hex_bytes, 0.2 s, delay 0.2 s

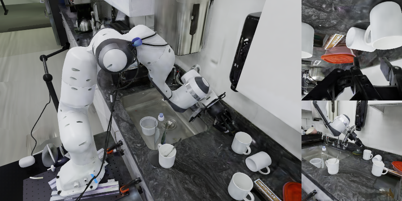R 387 660 632, 62 62 -48, 62 -2 78, 36. Camera 949, 1 61 79, 100 -1 0

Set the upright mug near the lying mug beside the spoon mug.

7F67F87F68047F9808930
